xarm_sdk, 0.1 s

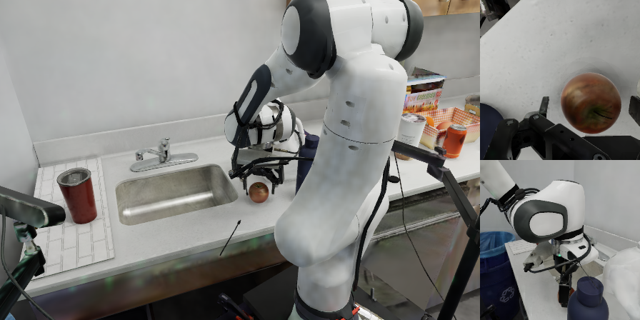R 399 -141 36, 0 0 -100, 79 61 0, 88. Camera -328 443 675, 71 -50 -49, -58 -82 -1
arm.set_servo_cartesian([398.7, -141.0, 36.3, 180.0, 0.1, 127.6])
arm.set_gripper_position(850)

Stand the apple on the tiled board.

arm.set_servo_cartesian([399.6, -140.1, 33.1, 180.0, 0.1, 127.7])
arm.set_gripper_position(462)
